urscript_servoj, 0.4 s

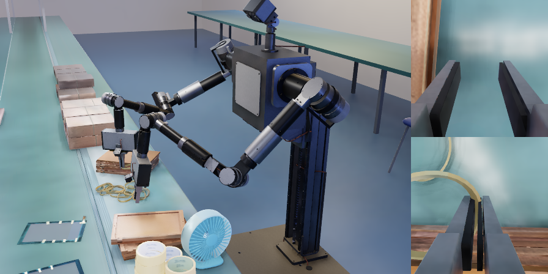R joints 151 -76 -126 -67 41 114 -30, 625 -261 74, 0 -1 -100, 85 -53 0, 2. L joints -130 -99 142 -80 -19 106 -52, 640 102 97, 16 0 -99, -6 -100 -1, 25. Torso joints 531. Base. Head 0 49. Camera 937 1627 894, -33 -88 -34, -94 35 0
servoj([2.6306, -1.3240, -2.1987, -1.1738, 0.7213, 1.9907, -0.5209]) # right
rq_move(249) # right
servoj([-2.2653, -1.7287, 2.4826, -1.4026, -0.3345, 1.8441, -0.9113]) # left
rq_move(178) # left
set_torso([0.531])
set_base([0.000, 0.000, 0.0000])
set_head([-0.0002, 0.8505])

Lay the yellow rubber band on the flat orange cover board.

servoj([2.6352, -1.2837, -2.1461, -1.2279, 0.7279, 2.0553, -0.5427]) # right
rq_move(255) # right
